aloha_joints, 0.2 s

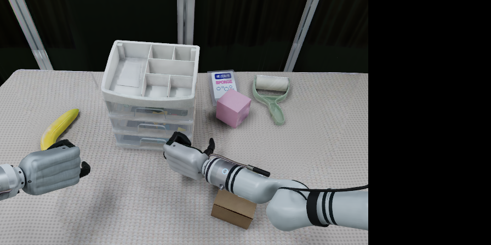R joints 43 -107 26 -68 -111 25 -96, 462 -8 57, 79 -18 -59, 4 97 -25, 99, tips -23 70 139, -32 155 142, -33 83 87, -45 85 69, -60 80 59. L joints -25 -53 -8 -108 110 39 73, 340 283 130, 61 39 -69, 25 -92 -30, 101, tips -9 69 141, 5 158 147, 14 81 85, 30 86 76, 47 84 69. Camera -1 -1 714, 63 1 -78, 4 -100 1
[-0.442, -0.928, -0.141, -1.890, 1.916, 0.677, 1.283, 0.96, -0.009, 0.069, 0.141, 0.005, 0.158, 0.147, 0.014, 0.081, 0.085, 0.030, 0.086, 0.076, 0.047, 0.084, 0.069, 0.749, -1.867, 0.450, -1.182, -1.943, 0.429, -1.677, 0.94, -0.023, 0.070, 0.139, -0.032, 0.155, 0.142, -0.033, 0.083, 0.087, -0.045, 0.085, 0.069, -0.060, 0.080, 0.059]

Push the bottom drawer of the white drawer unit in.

[-0.442, -0.928, -0.141, -1.890, 1.916, 0.677, 1.283, 1.00, -0.009, 0.069, 0.141, 0.005, 0.157, 0.147, 0.014, 0.081, 0.085, 0.030, 0.086, 0.076, 0.047, 0.084, 0.069, 0.703, -1.858, 0.469, -1.244, -1.927, 0.402, -1.747, 0.99, -0.023, 0.070, 0.139, -0.032, 0.155, 0.142, -0.033, 0.083, 0.087, -0.045, 0.085, 0.069, -0.060, 0.080, 0.059]
